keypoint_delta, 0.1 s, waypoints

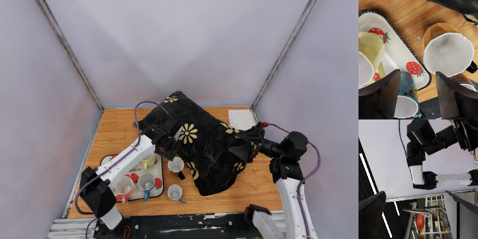R 216 521 303, -90 0 43, -8 98 -18, 79. L -56 725 342, 14 94 29, 89 0 -45, 50. Camera 891, 1 79 62, 100 -1 0

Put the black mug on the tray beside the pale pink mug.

R500500500500496501500504499 L505508502491502497499501493
